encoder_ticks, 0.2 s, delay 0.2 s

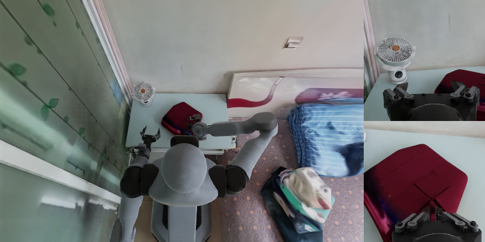R joints -153 -53 92 115 127 0 54, 485 -60 289, 55 12 -82, 19 -98 -1, 10. L joints 100 -78 -34 -130 -11 15 1, 420 213 366, 96 -13 -25, -13 -99 2, 90. Camera -171 6 1540, 48 1 -88, 2 -100 0
308,1441,3095,3353,3490,2053,2666,10,3191,1157,1662,567,1918,2220,2057,90

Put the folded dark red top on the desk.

306,1460,3051,3360,3477,2064,2641,0,3191,1157,1662,567,1918,2220,2057,90
